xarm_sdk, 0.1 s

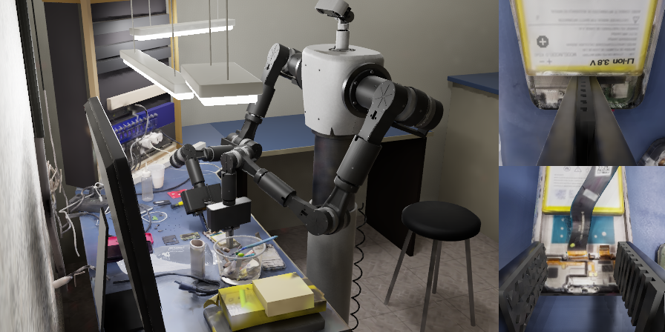R 475 13 23, -12 61 -78, 98 20 1, 41. L 452 137 18, 0 -1 -100, -98 -19 0, 0. Camera 942 1680 875, -32 -88 -34, -94 34 0
right.set_servo_cartesian([474.8, 12.7, 22.6, 179.5, -38.5, 101.7])
right.set_gripper_position(439)
left.set_servo_cartesian([452.3, 137.2, 18.4, 180.0, -0.4, -78.9])
left.set_gripper_position(0)

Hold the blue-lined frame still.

right.set_gripper_position(425)
left.set_servo_cartesian([451.4, 139.9, 17.5, 180.2, -0.6, -79.1])
